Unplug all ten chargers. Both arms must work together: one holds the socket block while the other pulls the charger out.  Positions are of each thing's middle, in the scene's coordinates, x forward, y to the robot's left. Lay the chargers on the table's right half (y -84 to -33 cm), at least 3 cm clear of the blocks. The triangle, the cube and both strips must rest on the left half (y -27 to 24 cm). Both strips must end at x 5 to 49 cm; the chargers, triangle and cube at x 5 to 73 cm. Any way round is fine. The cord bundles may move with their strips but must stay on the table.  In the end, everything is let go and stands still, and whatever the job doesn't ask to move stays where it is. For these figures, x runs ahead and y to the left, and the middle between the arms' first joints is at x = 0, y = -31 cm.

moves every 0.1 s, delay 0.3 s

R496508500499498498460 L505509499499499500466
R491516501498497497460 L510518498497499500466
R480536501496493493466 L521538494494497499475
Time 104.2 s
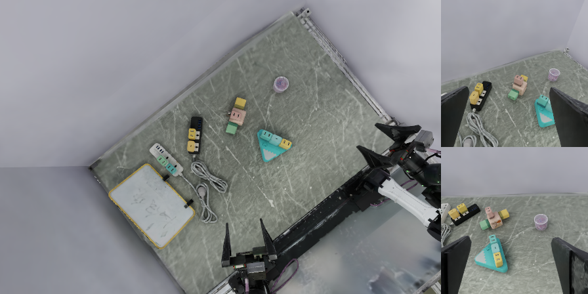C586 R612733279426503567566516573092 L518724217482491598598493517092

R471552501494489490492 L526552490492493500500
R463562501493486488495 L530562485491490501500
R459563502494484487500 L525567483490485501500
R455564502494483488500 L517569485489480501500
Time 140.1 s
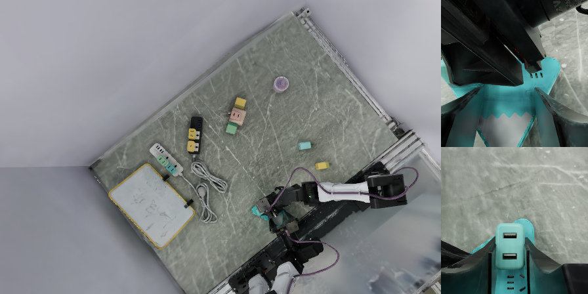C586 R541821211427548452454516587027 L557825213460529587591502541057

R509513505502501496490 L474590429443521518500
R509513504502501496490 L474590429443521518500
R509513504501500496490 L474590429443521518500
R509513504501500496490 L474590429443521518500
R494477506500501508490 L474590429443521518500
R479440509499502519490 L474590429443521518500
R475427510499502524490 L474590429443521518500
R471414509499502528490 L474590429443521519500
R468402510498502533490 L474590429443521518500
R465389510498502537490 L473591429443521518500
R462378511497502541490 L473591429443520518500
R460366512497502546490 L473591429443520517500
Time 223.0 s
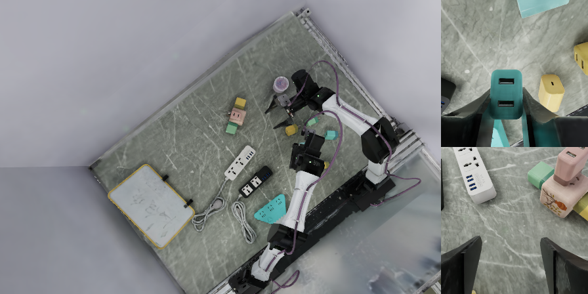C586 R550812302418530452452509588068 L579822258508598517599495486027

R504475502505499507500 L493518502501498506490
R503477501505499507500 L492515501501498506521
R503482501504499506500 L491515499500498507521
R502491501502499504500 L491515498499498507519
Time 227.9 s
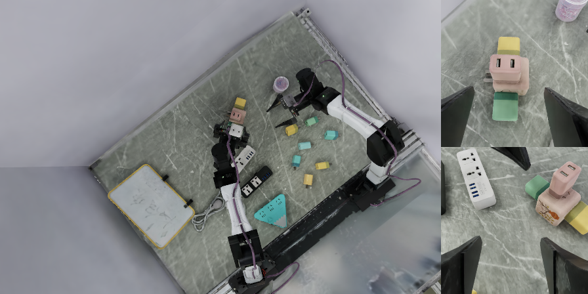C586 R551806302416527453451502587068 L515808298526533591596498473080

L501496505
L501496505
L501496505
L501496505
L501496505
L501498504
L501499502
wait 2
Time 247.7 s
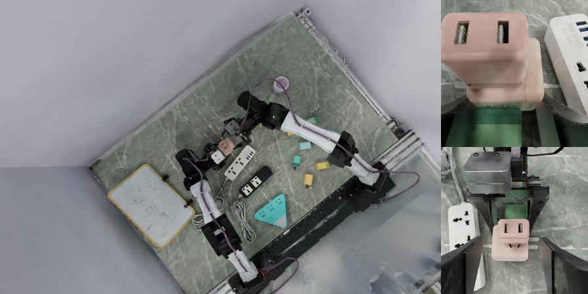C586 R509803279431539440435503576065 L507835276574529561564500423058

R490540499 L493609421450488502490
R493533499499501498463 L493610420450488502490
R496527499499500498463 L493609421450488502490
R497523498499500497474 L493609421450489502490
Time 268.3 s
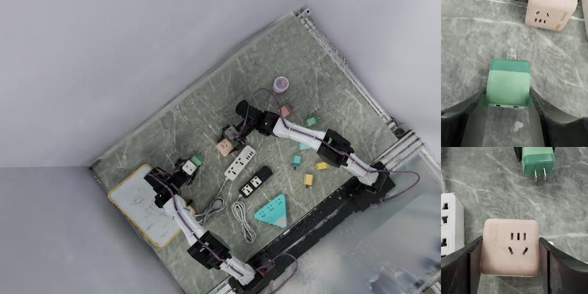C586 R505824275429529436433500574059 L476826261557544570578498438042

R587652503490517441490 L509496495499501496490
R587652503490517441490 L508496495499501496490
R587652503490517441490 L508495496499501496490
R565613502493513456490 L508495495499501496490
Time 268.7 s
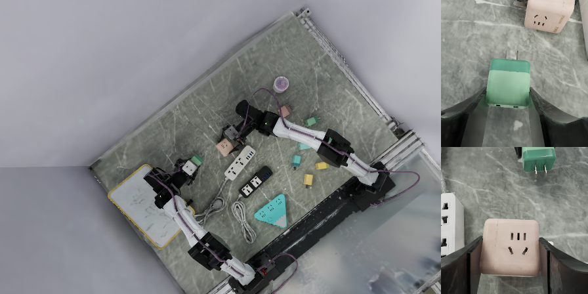C586 R505824275429529436433500574059 L476825261557544570578498438042

R543573501495509470490 L508496495499501496490
R522536501497504485490 L508496496499501496490
R500502500499500498490 L508496496499501496490
R500505501 L508496495499501496490
R501508502499501496490 L508495495499501496490
R504509504499502496523 L508495495499501496490
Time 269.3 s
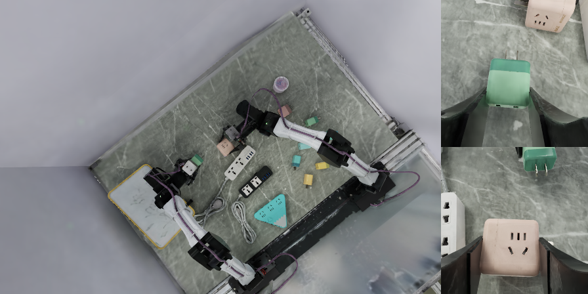C586 R506824275429529436433500574059 L476825261557544570578497438042

R505509503499502496523 L508496495499501496490
R504509504499502496519 L508495495499501496490
R504509504500502496500 L508495495499501496490
R504508504500502496500 L508496496499501496490
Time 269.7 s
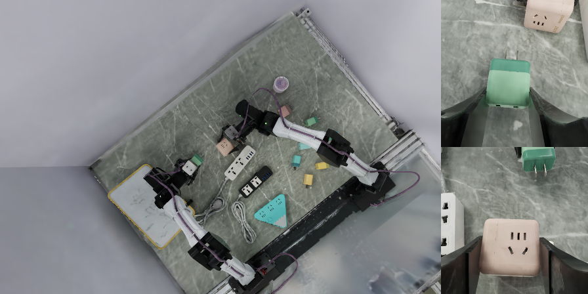C586 R505824275429529435433501574061 L476825261557544570578497438042

R504508504500502496500 L508496495499501496490
R504508504500502496500 L508495495499501496490
R504508504499502496500 L508496495499501496490
R504508504499502496500 L508496495499501496490
R506502505499502496500 L510489499499501496490
R508495507500502496500 L512483502499501496490
R516478511500503496500 L519468510499501496490
R522463514500503496500 L523453518499500497490
R540450520500508495500 L533449529499496498490
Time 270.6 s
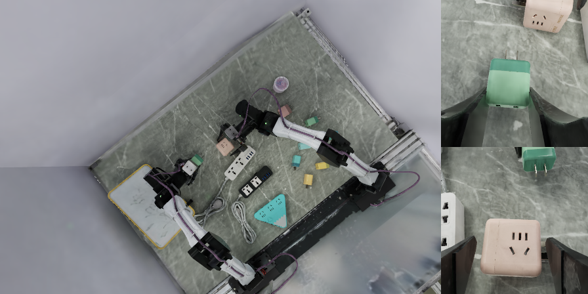C586 R505824275430529435433501574080 L476825261557544570578497438042

R554439525502512496500 L539451537499492499490
R571435527505517498500 L547468547498485499490
R576435529508521499500 L550487553496480499490
R581443529509523498500 L549503558495475499490
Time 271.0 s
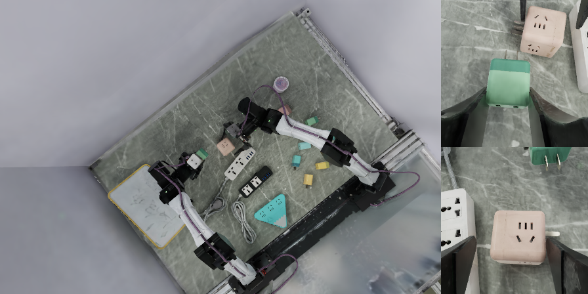C586 R512821276430533436435509576080 L483815268557544569578498437042

R580451531509525498500 L544508563496472500490
R581459531508526496500 L539508565497470501490
R584465529506526494500 L534508566499470501490
R586467527505526493500 L527519570498471501490
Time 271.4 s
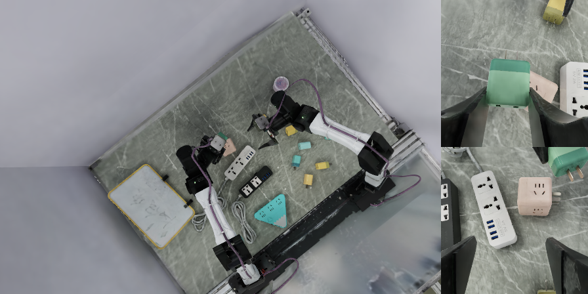C586 R536803283422538451450509586080 L503809284548547574584498446042

R588468524504526492500 L521531574498472500490
R587473520504525491500 L512544564498475500490
R585477517503524490500 L506553551497478500490
R569487511502518491500 L496555531497483500490
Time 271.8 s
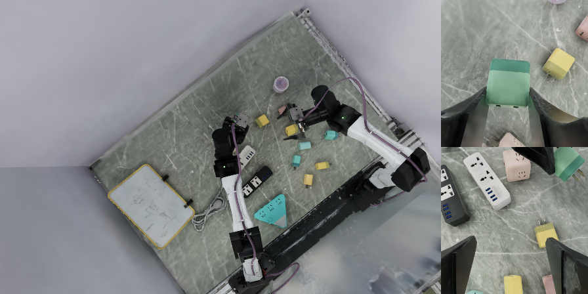C586 R557792291414541471470504595080 L519808300534548581592500461042

R555496506500514491500 L490550520499487500490
R533503501500507493500 L487545510500491500490
R519505499500504494500 L488541508502494501490
R511502499502502496500 L490537506502495501490
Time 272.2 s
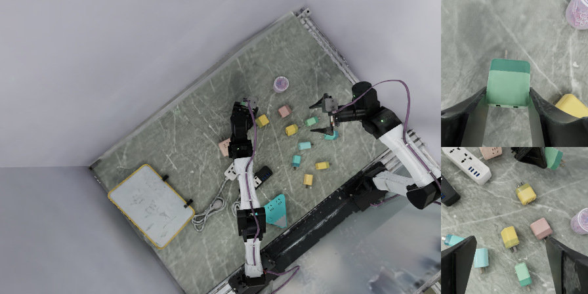C586 R583780299411546496496502600080 L527823318519551584598499478042

R508500501503502498500 L491538502500496501490
R506498502504501499500 L492534499499496500490
R506497503504501499500 L492530499498497500490
R506497503504501499500 L493525499499497500519
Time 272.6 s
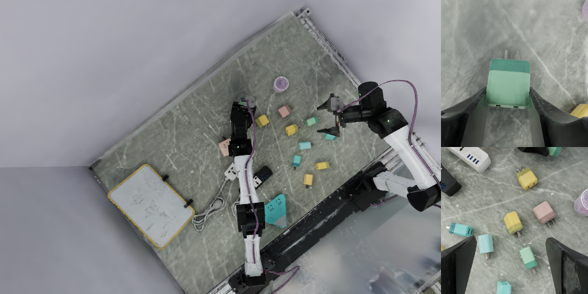C586 R588782298414550497500505600080 L526828320516549586598500482042

R506497503504502499500 L493524499498497500519
R505497503504502499500 L493523498498497500517
R505496504504502499500 L493525497498497500500
R505496504504502499500 L493525497497497500500
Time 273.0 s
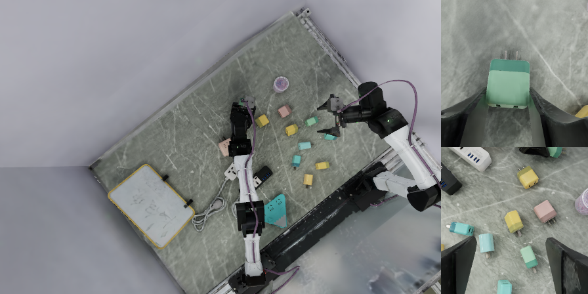C586 R588782298414551497500506600080 L525831321516549586598500482051

R505496504504502500500 L493525497497497500500
R505496504504502500500 L493526496497497500500
R505496504504502500500 L493526496497497500500
R505496504505502500500 L493526496497497500500
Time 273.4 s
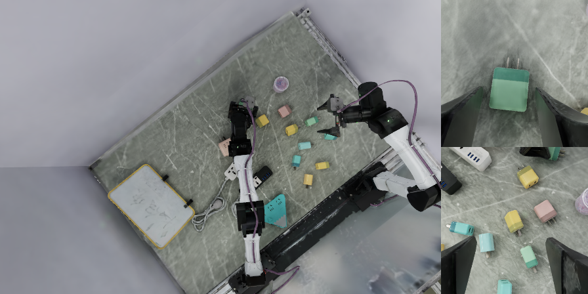C586 R589782298414551497500506600080 L525830321515548587598500482060

R505496504505502500500 L493519496496497500500
R505496503504502500500 L493513495496497500500
R504497503504501500500 L493494494496497500500
R504497503504501499500 L494476493496498500500
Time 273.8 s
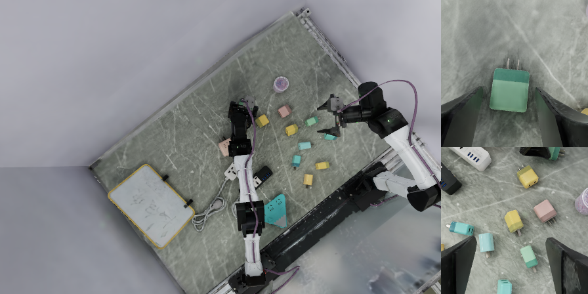C586 R589782298414551497500505600080 L525830321515547587598500482060

R504498503504501499500 L492458481497498500500
R504498503504501499500 L490435473
R504497503503501500500 L488418457502498501500
R504497503503501500500 L486413445504498501500
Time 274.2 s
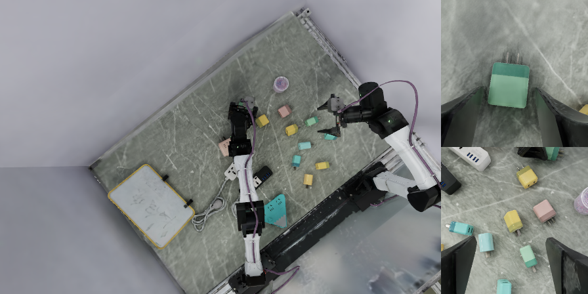C586 R589782298414551497500505600080 L525832320515550585599500483060

R504497503503501500500 L477426434504496501500
R504497502503501500500 L471444430502493501500
R504497502503501500500 L464462429501489500500
R503497502503501500500 L461470430501486501500
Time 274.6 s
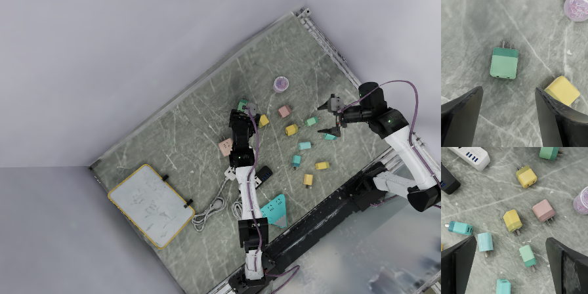C586 R589782298414551498500505600080 L525812307514551585599499484060

R503497501503501500500 L458473430501483501500
R503497501503501500500 L455470430502481501500
R503497501503501500500 L453469429502479501500
R503498501 L453472427501479501500
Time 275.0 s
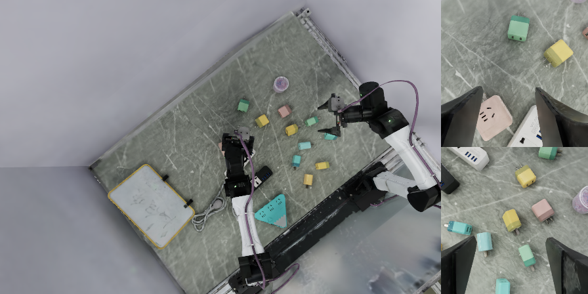C586 R589782298414551498500504600080 L517800284507552585600499493060

R502498501 L456478428499479500500
R502499501 L459485428497480499500
R502500502 L468495442496484499500
R502501501 L476502454495487498500
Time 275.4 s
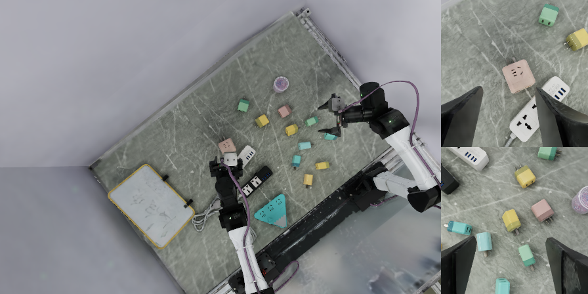C586 R589781298414551499500504600080 L504788263490547588599500511060

R502501502 L487510472494492498500
R502501501 L493515483494495497500
R502501501 L495516489495497498500
R501501501 L495514491495497498500
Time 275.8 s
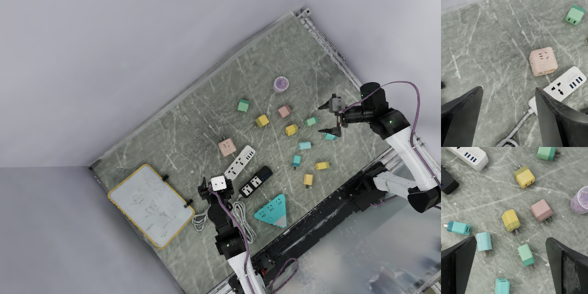C586 R589781298414551499501503600080 L495780247477545586597501526060

R501501501 L495512492496497499500
R501501501 L494510493497497499500
R501501501 L494509493497497499500
R501501501 L494509493497497499500
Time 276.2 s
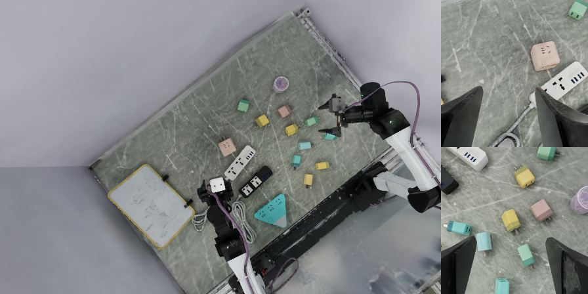C586 R589781298414551499501503600080 L495782245477547585596500526060

R501501501 L494509493497497499500
L494509493497497499500
L494509493497497499500
L495509494497497499500
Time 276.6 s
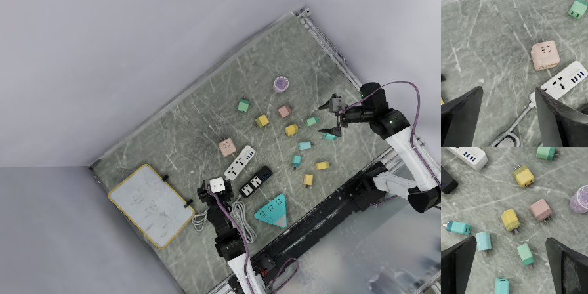C586 R590781298414551500501503600080 L495782245477547585596500526060

L498507496
L500504498
L500502499
hold
